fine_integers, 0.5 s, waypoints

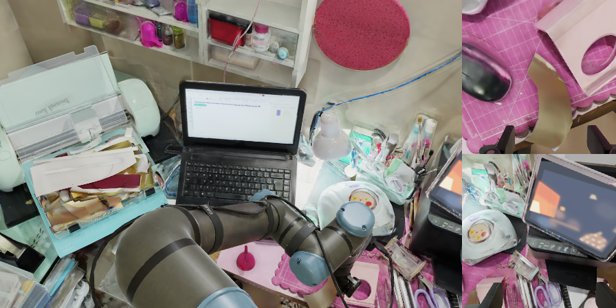R 377 -339 422, 47 0 -88, -2 -100 -1, 87. L 296 -71 80, 0 0 -100, -55 -84 0, 71. Camera -229 50 1174, 62 16 -77, 24 -97 0
37694,-33914,42228,-30412,344,-7558,8734,29555,-7115,7967,-30116,8938,39,7144

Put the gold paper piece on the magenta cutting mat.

37695,-33913,42230,-30411,344,-7558,8736,27981,-6096,13296,-30141,8931,-16,8716
